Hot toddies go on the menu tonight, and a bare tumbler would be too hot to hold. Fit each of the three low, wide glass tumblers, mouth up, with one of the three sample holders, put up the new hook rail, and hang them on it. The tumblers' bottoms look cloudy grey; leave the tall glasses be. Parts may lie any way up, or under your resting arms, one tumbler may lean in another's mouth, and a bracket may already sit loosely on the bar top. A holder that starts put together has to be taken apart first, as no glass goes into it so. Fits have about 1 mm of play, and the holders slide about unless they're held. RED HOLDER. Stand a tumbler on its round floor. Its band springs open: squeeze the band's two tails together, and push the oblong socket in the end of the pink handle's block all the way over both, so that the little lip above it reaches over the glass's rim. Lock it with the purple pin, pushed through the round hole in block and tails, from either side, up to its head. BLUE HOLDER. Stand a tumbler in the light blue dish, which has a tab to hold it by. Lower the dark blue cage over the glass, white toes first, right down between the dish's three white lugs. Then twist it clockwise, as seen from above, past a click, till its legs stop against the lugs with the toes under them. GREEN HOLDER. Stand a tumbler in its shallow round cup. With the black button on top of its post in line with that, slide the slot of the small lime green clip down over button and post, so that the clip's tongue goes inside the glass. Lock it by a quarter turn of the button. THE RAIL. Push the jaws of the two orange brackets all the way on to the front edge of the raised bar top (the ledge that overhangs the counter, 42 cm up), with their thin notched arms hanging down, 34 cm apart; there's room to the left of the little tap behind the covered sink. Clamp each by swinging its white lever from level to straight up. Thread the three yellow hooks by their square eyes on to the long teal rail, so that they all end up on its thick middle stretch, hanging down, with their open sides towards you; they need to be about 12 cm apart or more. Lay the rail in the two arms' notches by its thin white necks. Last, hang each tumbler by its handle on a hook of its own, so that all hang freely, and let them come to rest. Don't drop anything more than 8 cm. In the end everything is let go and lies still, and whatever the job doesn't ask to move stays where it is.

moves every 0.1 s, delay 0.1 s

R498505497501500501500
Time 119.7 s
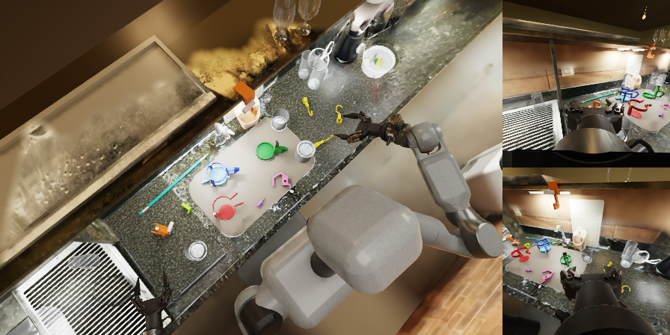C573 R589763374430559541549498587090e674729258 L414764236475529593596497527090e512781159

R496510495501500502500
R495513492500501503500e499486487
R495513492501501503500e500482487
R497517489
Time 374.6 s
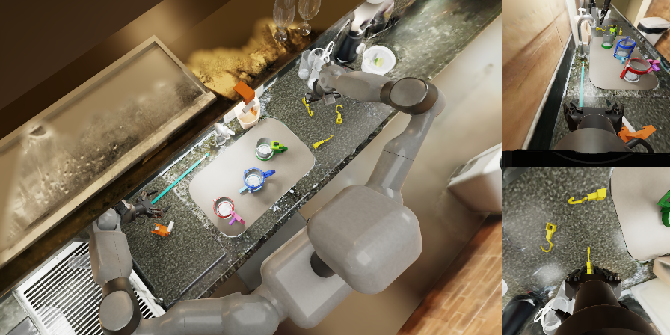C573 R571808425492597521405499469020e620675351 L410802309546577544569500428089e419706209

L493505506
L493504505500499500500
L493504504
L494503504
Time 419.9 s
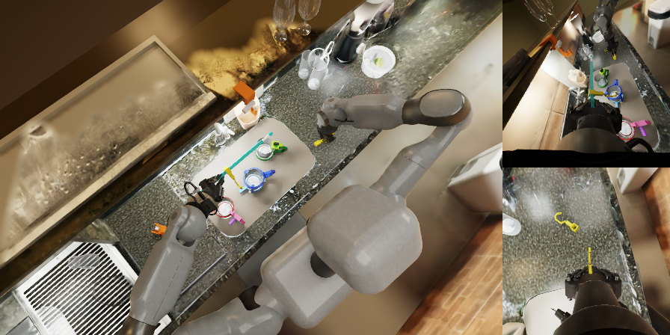C573 R585811377510599505549500413012e636673341 L476749320524568569560546434012e429680187

L500495499504500502490e505494494
L500498499
hold
hold
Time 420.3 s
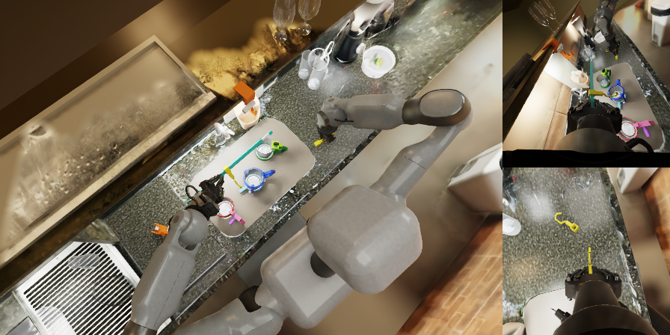C573 R585811377510599505549500413012e636673341 L476748320523566572559549436012e430679185

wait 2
R497500500e499500500
R490499502501500503490e500500500
R480497503503501506490e501499499
R471494504504502509490e501499499
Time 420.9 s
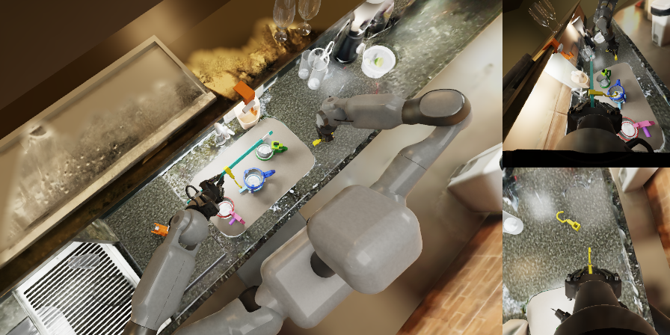C573 R581810378506599508548504412012e636673341 L476748320523566572559549436012e430679185

R462491505504503511490e502500499
R454487508506504513490e502500499
R448482510507505515490e502500498
R446476510507506517490e503499497
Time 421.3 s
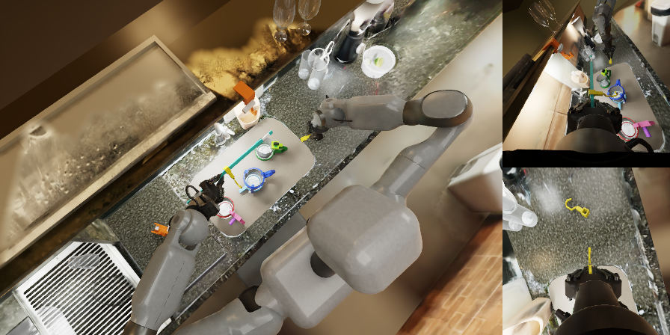C573 R563805381489598516540519411012e637673340 L477748320523566572559549436012e430679185

R445470512509507517490e504499497
R446465513509508517490e504500497
R448461512509509518490e504500497
R453457514509511518490e504499496
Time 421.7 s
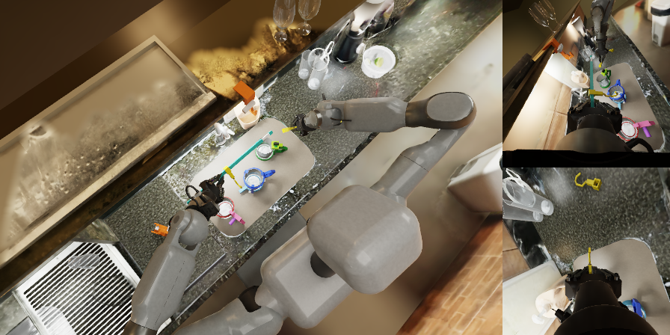C573 R541791387468589532521539411012e639672339 L477748320523566572559549436012e430679185

R459454513509511517490e504500496
R466452513509512515490e504500496
R473452511508513514490e504500496
R480452510508512513490e505500496
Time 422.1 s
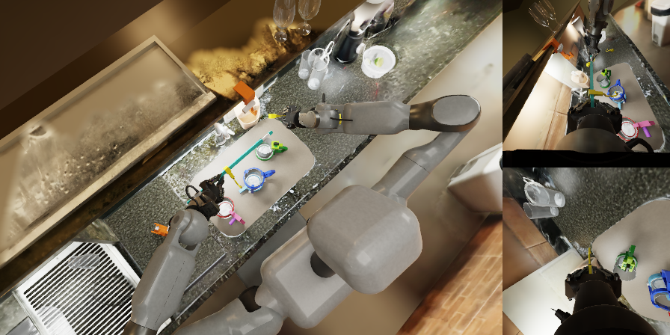C573 R527772394457575550494552415012e640672338 L477748320523566572559549436012e430679185

R488454509508513511490e505500496
R495456507508513510490e505500496
R501460503507512508490e505500496
R507464501506513507490e505500496
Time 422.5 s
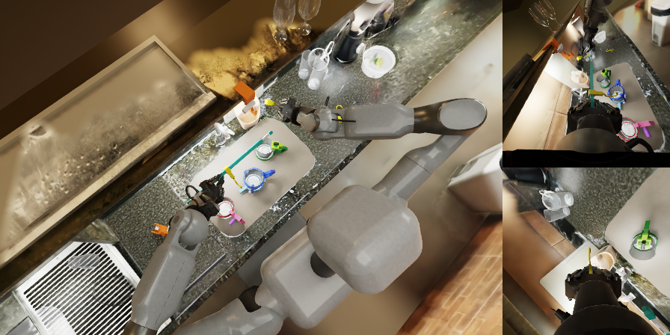C573 R526754397459563566470559425012e642672336 L477748320523566572559549436012e430679185

R510466500506512505490e504500496
R514470498505511503490e504500496
R516473497505510502490e504501496
R517476496505509501490e504501497
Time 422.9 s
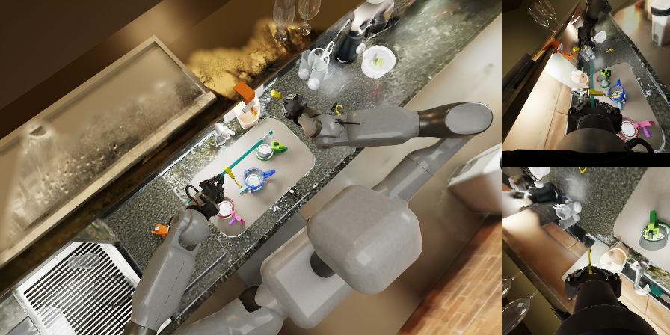C573 R532741398469555577455563437012e644672335 L477748320523566572559549436012e430679185

R517479495505508501490e503501497
R516482494504507500490e503500498
R516485494503506499490e502500498
R513487495503505499490e502500498
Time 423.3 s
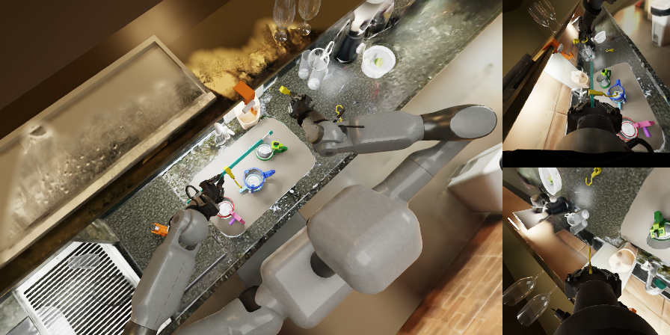C573 R539734396478551583448566446012e645673334 L477748320523566572559549436012e430679185

R511490496503504500490e501500499
R508493496502503500490e501501499
R505497498e500500500
Re500500500
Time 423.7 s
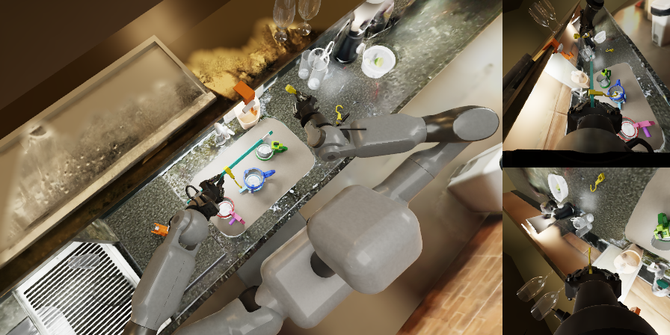C573 R543731394482548586446568450012e646673333 L477748320523566572559549436012e430679185

hold
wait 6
R500504497498501501490e499499500
R498515491491502503490e500502502
R494527482483503507490e501508504
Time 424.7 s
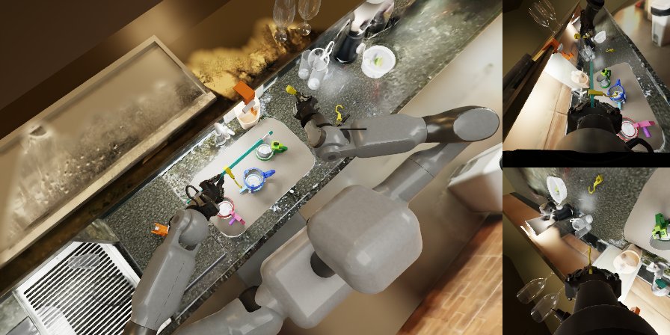C573 R543734392482553583445564447012e646674333 L477748320523566572559549436012e430679185

R490533474477504511490e503513505
R486534466473505513490e504516506
R482530460472506514490e504518507
R480523457472506514490e504518506
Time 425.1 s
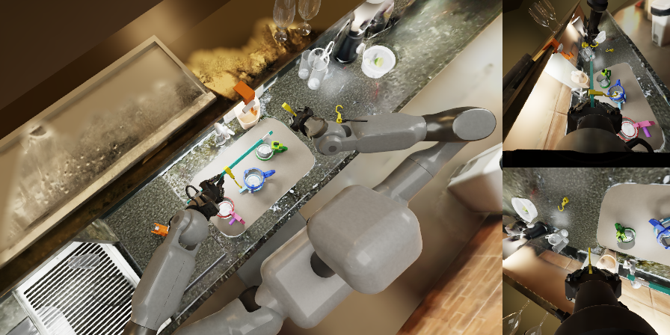C573 R538749378476577559432530433012e647678335 L477748320523566572559549436012e430679185

R480515459475504513490e504516505
R483506469481504510490e504513503
R489501482488503506490e501508503
R495499494495501503490e501504501
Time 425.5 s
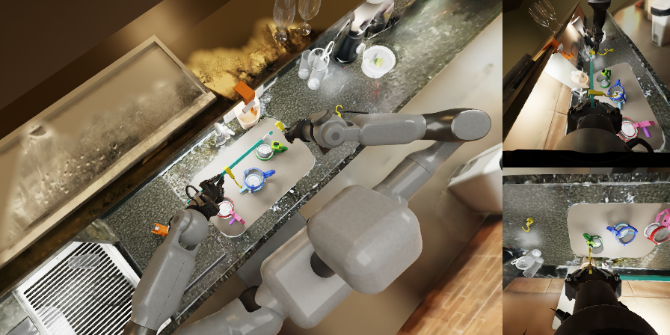C573 R532754364467587537426501433012e649683337 L477748320523566572559549436012e430679185

R498499500
hold
hold
hold
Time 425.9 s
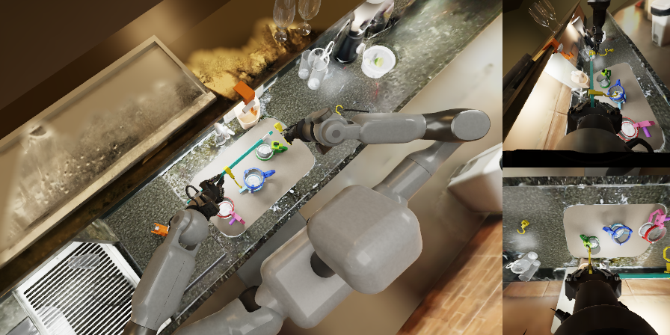C573 R531754364466587536426499433012e649683337 L477748320523566572559549436012e430679185

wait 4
R500499499
R501498498501500499490
R500498497
R498499497
R497499497
R497500496
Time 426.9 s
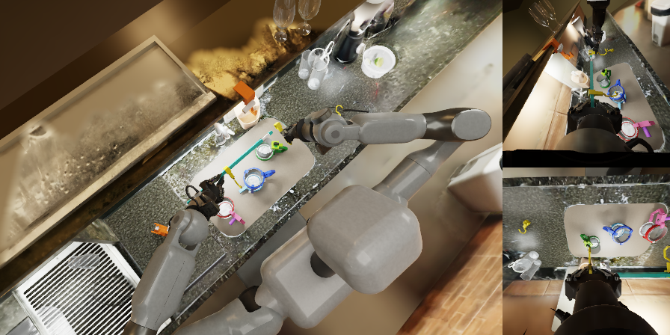C573 R531753363467587537426500433012e648681337 L477748320523566572559549436012e430679185

R496501495e495488498
R496501494e495486497
R499501496
R500500498
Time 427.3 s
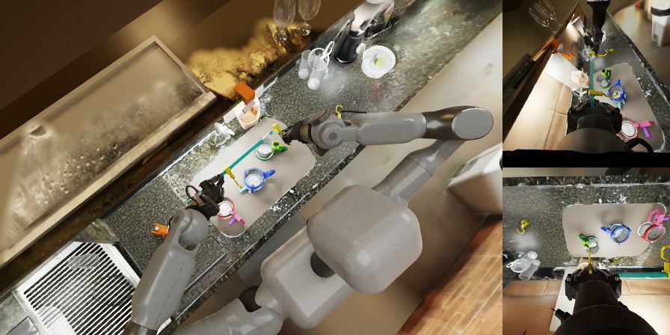C573 R530753362467587537426500433012e646678336 L477748320523566572559549436012e430679185

hold
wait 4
R499503499498500500490
R498504499
R499504500498500501490
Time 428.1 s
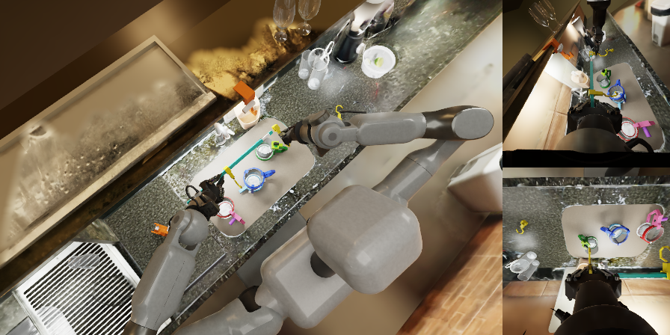C573 R529754361467588535426499433012e646678336 L477748320523566572559549436012e430679185

R500502501
R500501501
hold
R499499501
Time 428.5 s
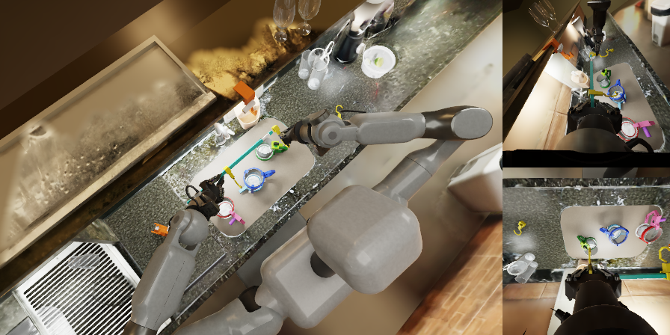C573 R529754361466588534426498432012e646678336 L477748320523566572559549436012e430679185

R498499500e497493498
R498500500e497491498
hold
hold
hold
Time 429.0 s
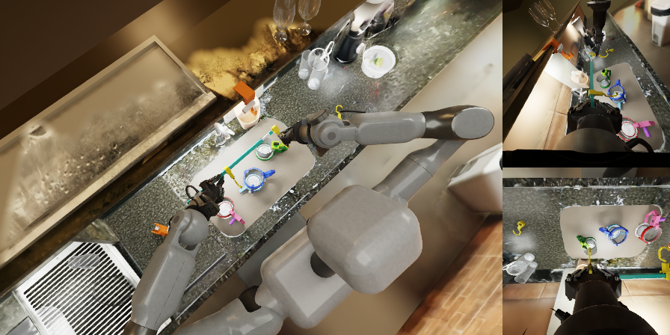C573 R529755361466588534426498433012e646676336 L477748320523566572559549436012e430679185

hold
R500498501501500499490
R500497502
R499498501
hold
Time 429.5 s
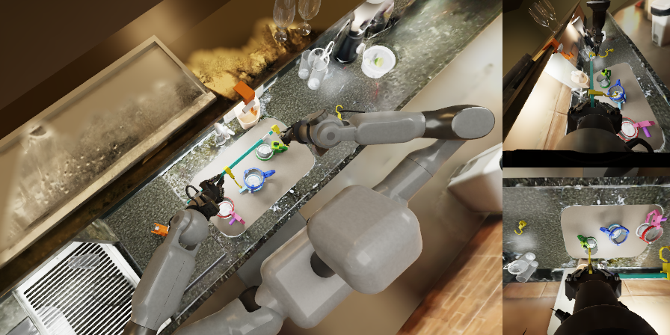C573 R529754361467588535426499433012e645675336 L477748320523566572559549436012e430679185

hold
R499500499
R498500498
R498500498
hold
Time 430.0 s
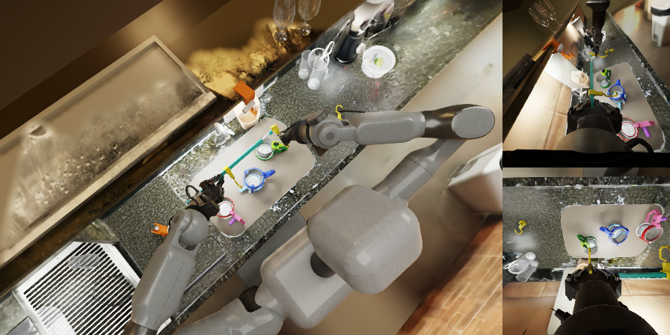C573 R528754361467588535426499433012e645675335 L477748320523566572559549436012e430679185

Re499495498
Re499495498
hold
hold
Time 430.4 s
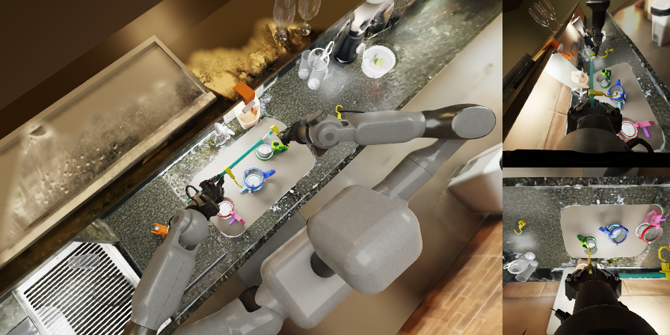C573 R528754361467588535426499432012e644674335 L477748320523566572559549436012e430679185

hold
R500501499
R500502498
R495501494
R491501491
